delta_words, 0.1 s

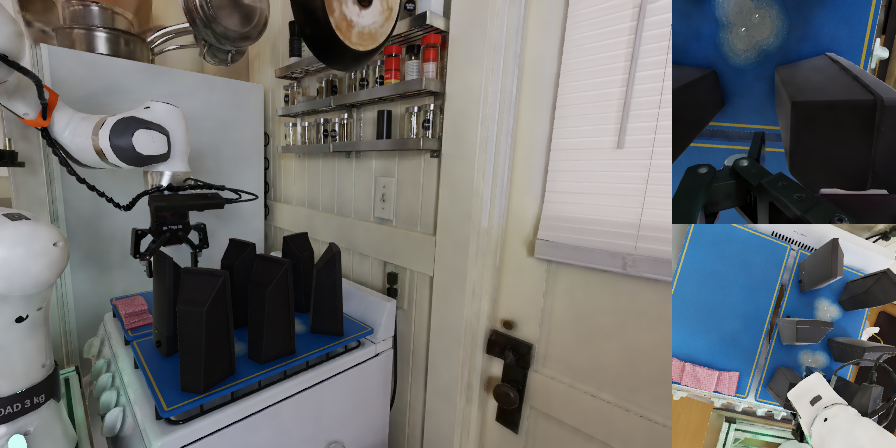R -345 241 716, 0 100 -1, -73 -1 -69, 87. Camera 444, 0 17 99, 100 -3 0

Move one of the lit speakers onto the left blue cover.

R down 3 near 3 tipaway 0 close 1
